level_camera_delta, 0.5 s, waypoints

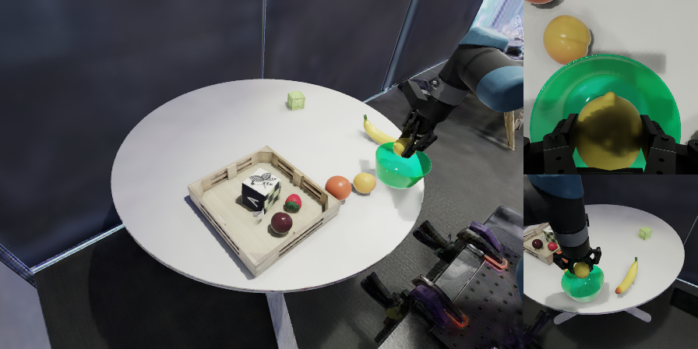R 399 481 605, -20 98 2, 11 0 99, 48. Camera 606, 1 70 71, 100 -1 0

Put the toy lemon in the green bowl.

R485568500500500500460
